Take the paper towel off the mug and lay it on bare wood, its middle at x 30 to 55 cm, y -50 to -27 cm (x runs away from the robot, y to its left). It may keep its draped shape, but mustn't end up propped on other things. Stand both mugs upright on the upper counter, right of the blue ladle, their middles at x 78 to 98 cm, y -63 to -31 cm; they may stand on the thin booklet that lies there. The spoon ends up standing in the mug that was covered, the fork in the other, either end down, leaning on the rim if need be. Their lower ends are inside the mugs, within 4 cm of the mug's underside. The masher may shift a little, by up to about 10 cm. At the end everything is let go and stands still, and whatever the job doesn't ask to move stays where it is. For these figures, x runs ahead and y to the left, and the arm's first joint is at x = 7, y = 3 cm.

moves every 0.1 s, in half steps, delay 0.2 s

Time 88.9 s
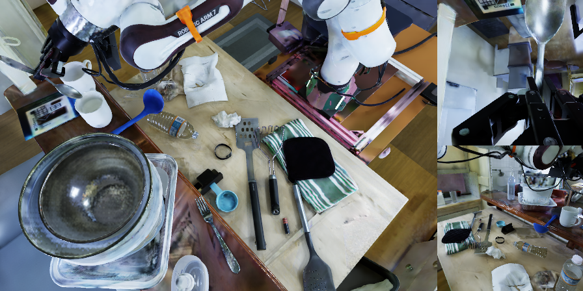C563 R394632367423561479527500404014e556597407

hold
R502514506
R500528510
R500552516
R500572520
R504590516
R508594512
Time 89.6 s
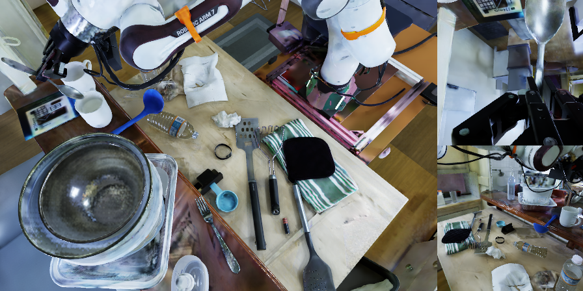C563 R394638369424562478527500404014e555598408

R510574506
R514562504
R516550502
R516544504
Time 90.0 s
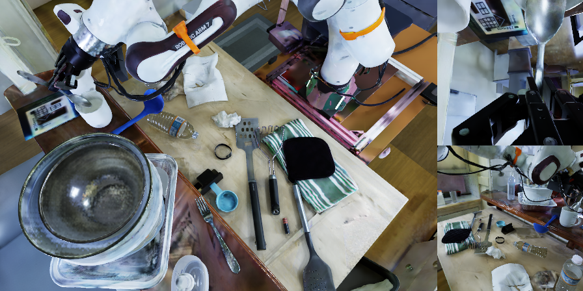C563 R394649370424562479527500404014e553599408

R514536504
R514534504
R512530504
R512528504
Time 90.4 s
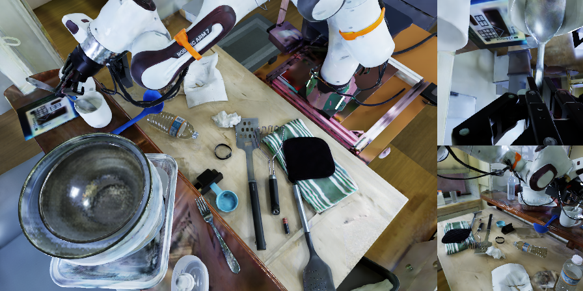C563 R395654370424562478527500404014e553599408

R510526504
R510522502
R510522502
R510522502
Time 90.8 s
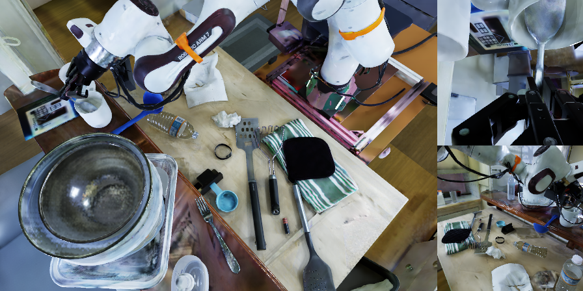C563 R396657370424562478527500404014e553599408

R508518502
R506514502
R506510502502502504536
R506508502502502504536
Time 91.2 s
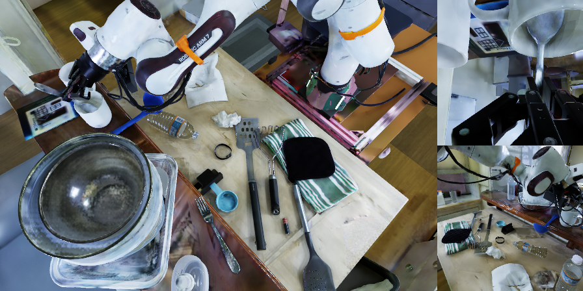C563 R397659370424562478527500404014e553599408

R506506500502502504536
R506506500502502504526
R506508500502502502517
R506506500500500502507
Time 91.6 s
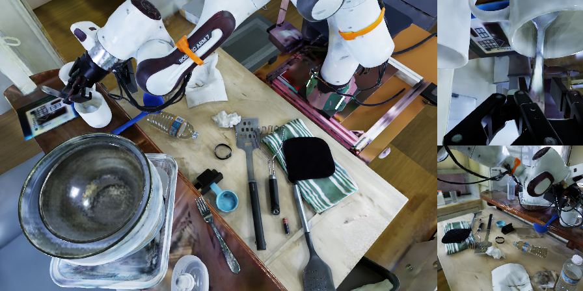C563 R397659370424561479527500404047e553599408

R504502500
hold
hold
hold
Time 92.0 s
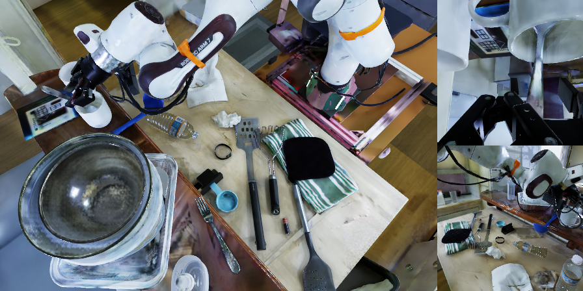C563 R397660370423560479527501404050e553599408

hold
hold
hold
hold
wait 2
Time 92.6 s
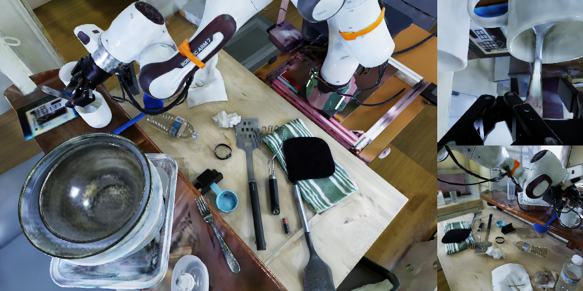C563 R397660370423560479527500404050e553599408

hold
hold
R510492502504500492500
R520480506506500486500
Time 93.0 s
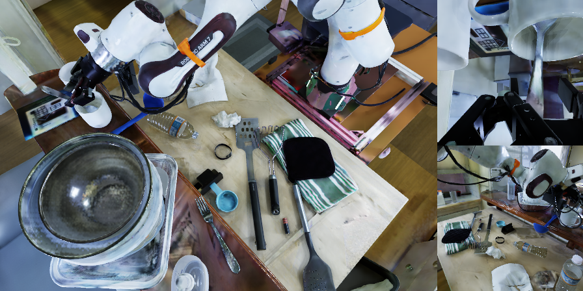C563 R397660370423560479527500404050e554598408

R540460508508500474500
R556440509512502464500
R574442499514494464500
R586452489516488468500
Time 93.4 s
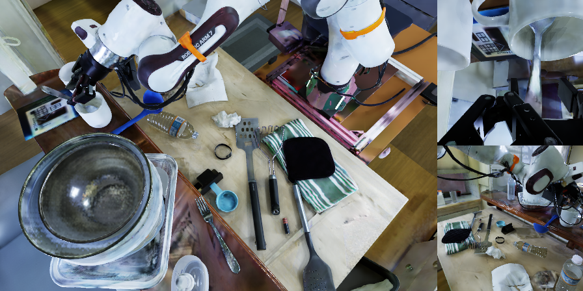C563 R403655371431570479529500404050e558595409

R578472485516486476500
R580500479518480480500
R586518473520474482500
R584524473518472484500
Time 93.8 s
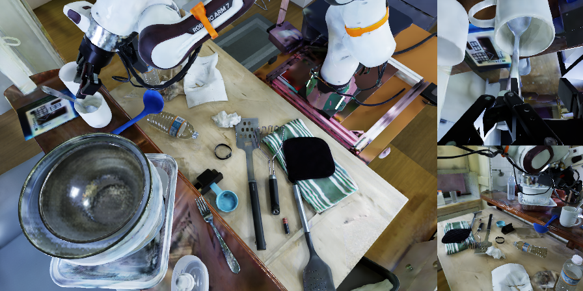C563 R414649367442578478537501407050e564589410

R588524471518470484500
R592520471520468484500
R588516475518470484500
R590516473518468484500
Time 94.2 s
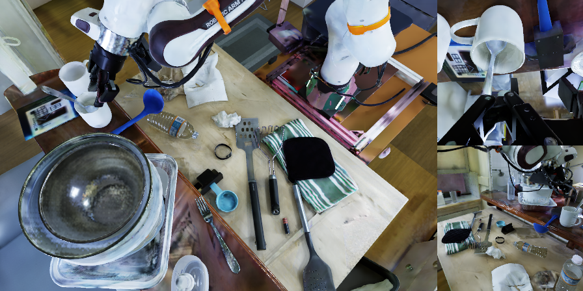C563 R425652361452584475551504414050e569586411

R592516473518468484500
R586516475518470484500
R588516473518470484500
R588516471518468484500
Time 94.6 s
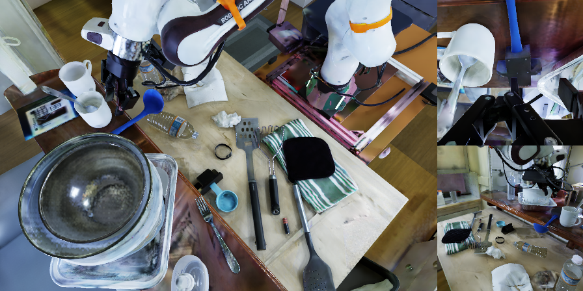C563 R438654355463589473564504424050e574583412

R582516475518470486500
R582516473518470486500
R582516471520468486500
R576516473520470488500
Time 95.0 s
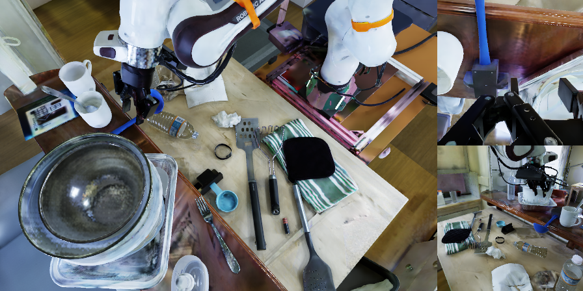C563 R451656349474593474576503436050e577581411

R574516467520470488500
R574516465520468486500
R566514467518470486500
R562514463520472494495
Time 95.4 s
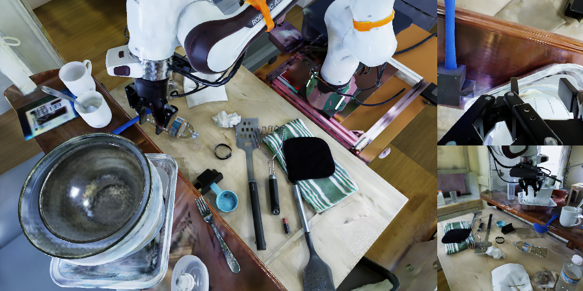C563 R463658341485596476586501449050e579581410

R557512457520472502495
R553510455522472506500
R557512451522472510500
R559514451522470514500
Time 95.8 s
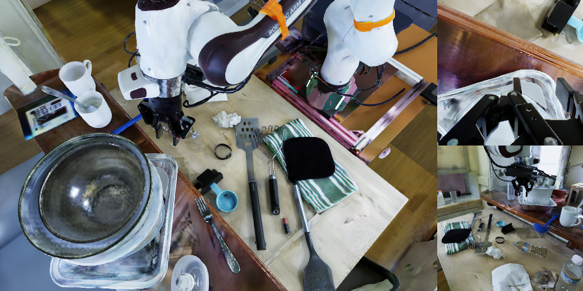C563 R473660333489598481593503463045e581580409

R555514455520472516500
R551514449520472518500
R547514445518472520500
R541514443518472520500
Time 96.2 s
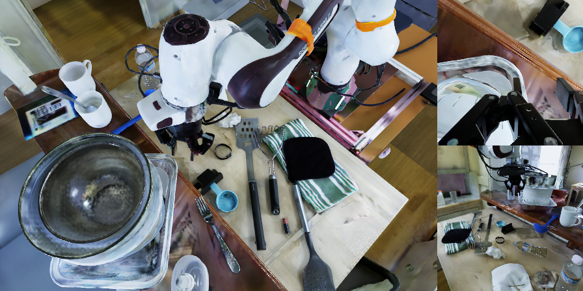C563 R483662323486598488597511479045e583580406

R539514440518472520500
R537514436518474520500
R531514436516474520500
R531516430516474520500
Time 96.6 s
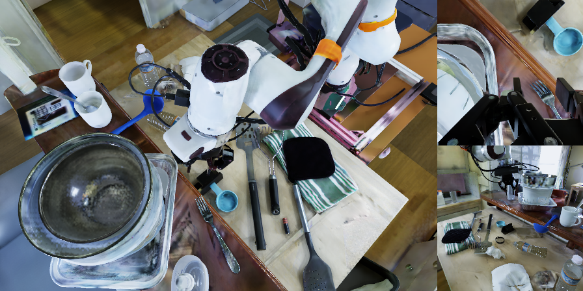C563 R491664315481598493598518495045e586580404

R529520426516476520500
R525520424514476520500
R525522420514476520500
R523520414514476520500
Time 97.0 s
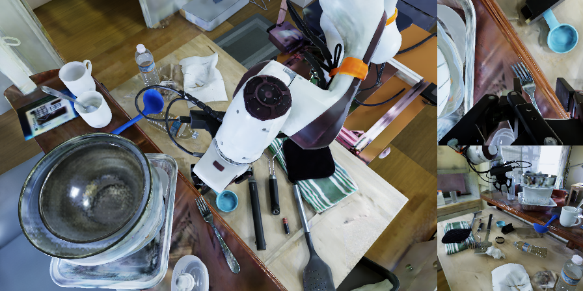C563 R500666304474597497595526515045e587581400

R519518414514478520500
R509524416512480520500
R497530424510482518500
R489532434510486516500
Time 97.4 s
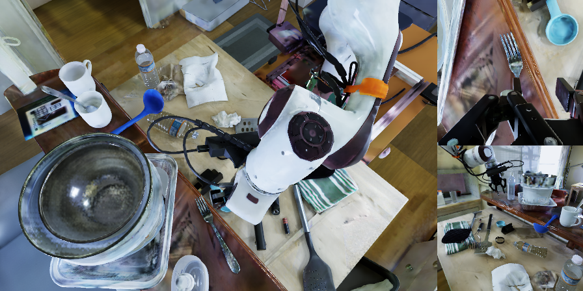C563 R507669294468595499590531530045e587582397

R483530440508490514500
R479522450504494512500
R475520456504494512495
R474516462502496510495
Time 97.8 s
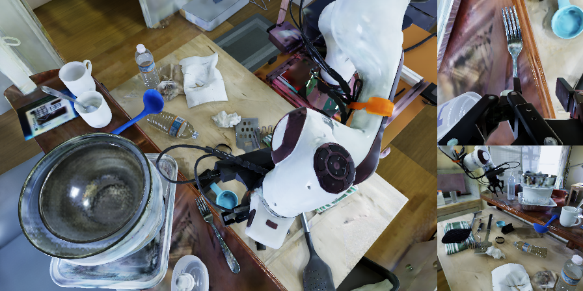C563 R509674288463593501586533540045e585585392

R474516464502496510500
R474516464502496510500
R474516464502496510500
R476516464502496510500
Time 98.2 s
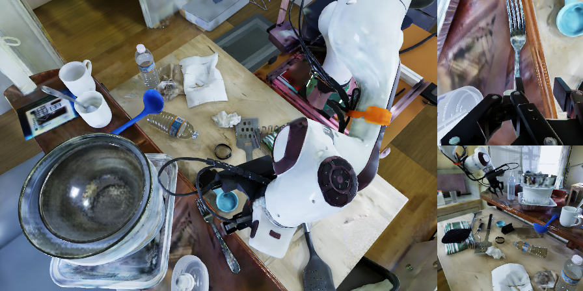C563 R509676286462592501584534542040e584586390

R476516466502496510500
R476510472500498508500
R476506476500500508500
R476502478500500508500
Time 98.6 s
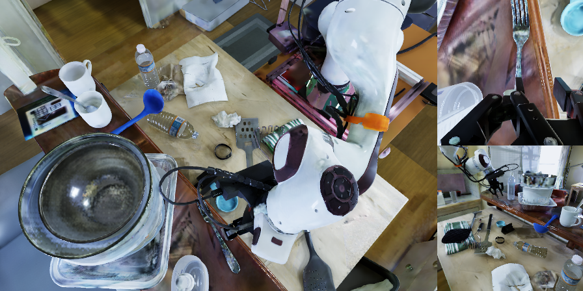C563 R509678284460592502582535545040e584587388

R476500480500500508500
R476500480498500506500
R478500480498502506500
R480502482
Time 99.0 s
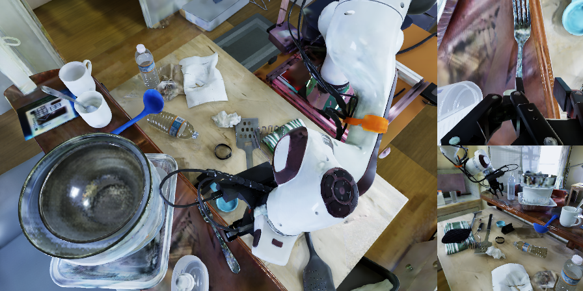C563 R508678283460592501582535545040e583588387

R486504486
R492502492
R496500496
hold
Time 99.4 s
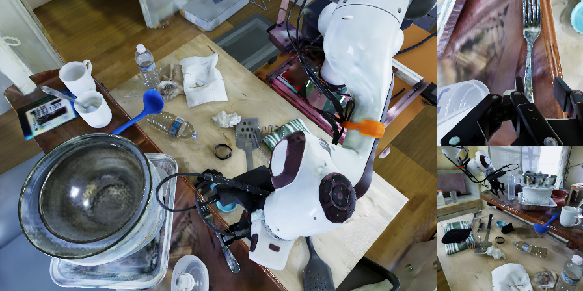C563 R506679281458591501581537545040e583589386

R502496504
R502498504
R502498504
R502498504
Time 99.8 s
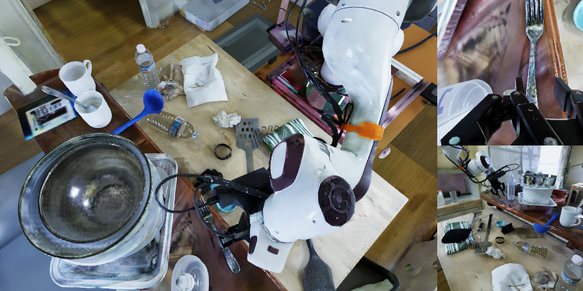C563 R505678281458591501581538544040e582590385

R502498504
R502498504
R502498504
R502498504
R502498504
R502498504
R502498504
R502500506
R502500506
R504502506
R504502506
R504502506
R502502504
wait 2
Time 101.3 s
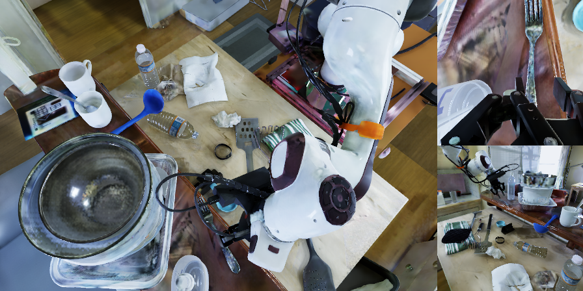C563 R506678281458591501581538544040e582589385

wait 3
R494512500
R490526500
R484540500500498500495
R480548496500498500495
R480546490
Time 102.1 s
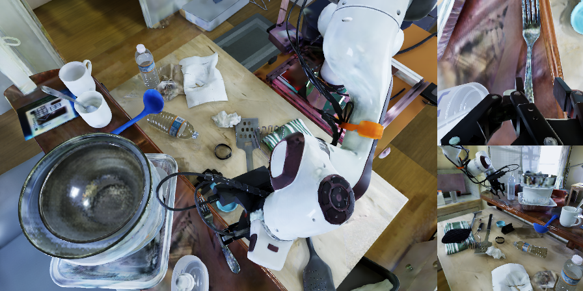C563 R505680282458591502582537544039e582590385

R480544488
R480538486
R482532486
R482528486
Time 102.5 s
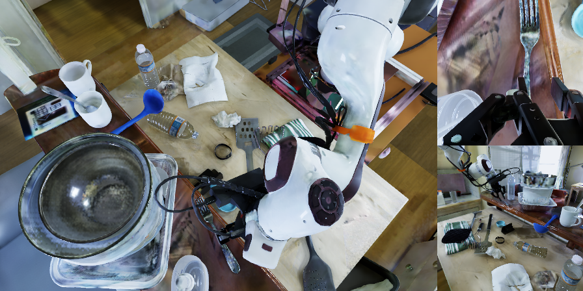C563 R504686283458591503581536545035e581591384

R482526486496498502495
R482526484496498502495
R484524486
R486522486
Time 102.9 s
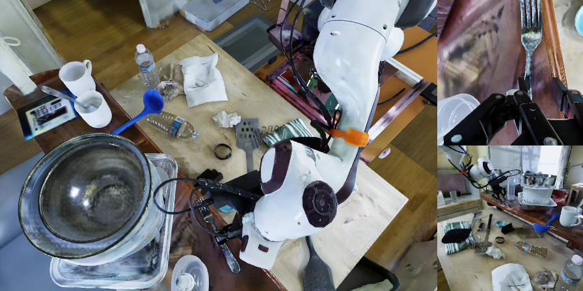C563 R502688283458591502581537546030e580592384

R488522488
R490522488498500500494
R490524488498500500494
R490524488498500500495
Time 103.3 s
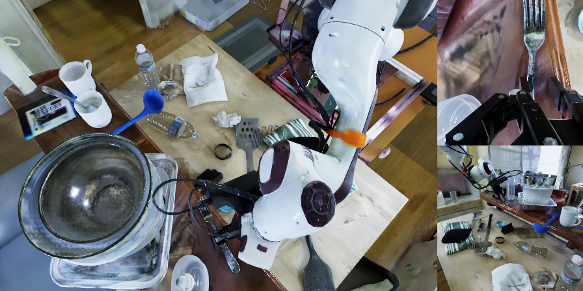C563 R502688283457590502581537546026e580592383

R490522488
R490522488498500500477
R490522488498500498477
R492522488498500498479
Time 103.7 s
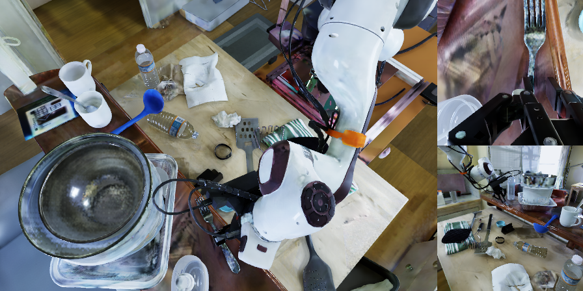C563 R501688283457590502581538545016e580592383

R496524492500500498489
R498526492500500496494
R500526492500500496494
R498526492500500496494
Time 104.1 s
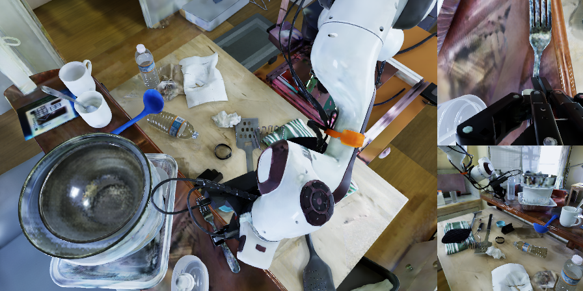C563 R501688282456590501580539545006e580591384

R498526492
R500526492
R500526492
R500526492
R500526492
R500526492
R500526492
R500526492
R500526492
R500526492
R500526492
R500526492
R512510496
R524494500
R540462514
R556432527500504496495
R543416555492518488500
R523408582486530482500
R501418596482538478500
R500500500500500500500
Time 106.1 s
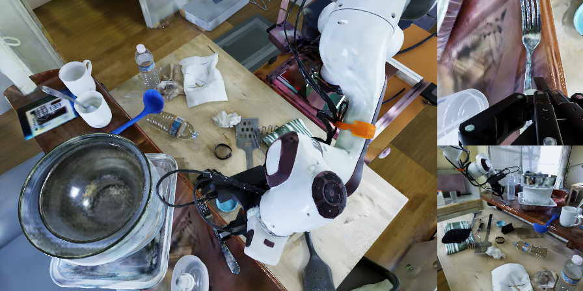C563 R505679286458591500584538540001e583588388

R500500500500500500500
R514518480
R508510484
R500500490
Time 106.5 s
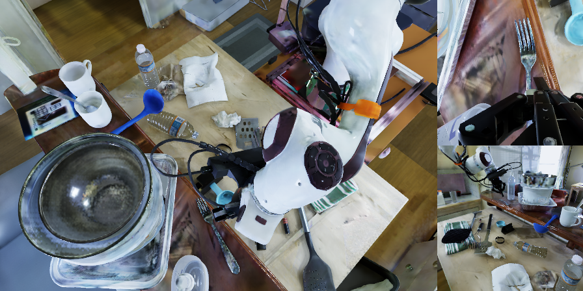C563 R504676290460592500586537535001e585585392

R500498490
R500496490
R498500482500498496514
R498504474502494492506
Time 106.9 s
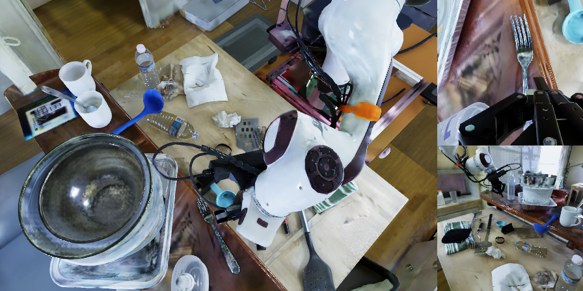C563 R504676290460592500586537535001e585585392

R496510462504490486515
R497516454508486482506
R495526450512484476523
R491532446514482474513
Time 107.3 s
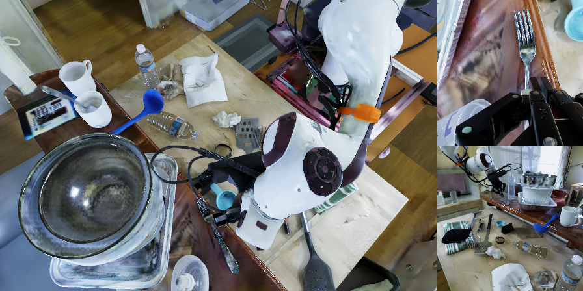C563 R503676288462592500586535537018e583587390

R487540450510486478513
R485544456508488482500
R488542466504492486500
R492536476504494488500
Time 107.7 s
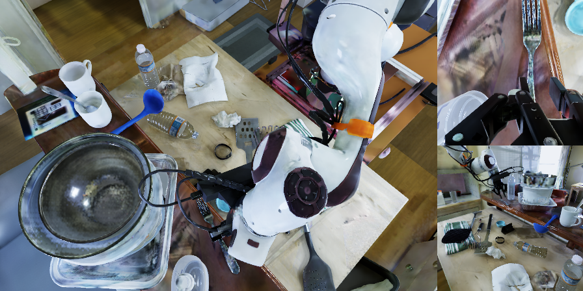C563 R502682282469595502586527544031e578593384

R496528484502496490500
R498520488502496492500
R498514490502496492500
R498514490500496492500
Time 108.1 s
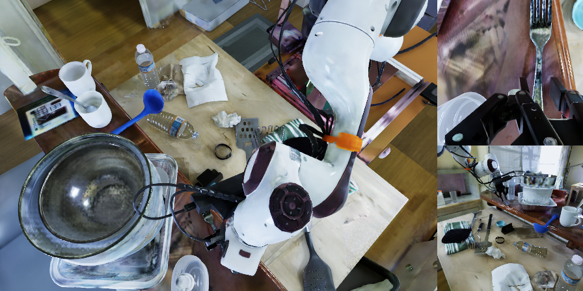C563 R500687281471596503586525544031e576596381

R496516490500496492500
R498512490500494494500
R498510488500494494494
R498508488500494494494
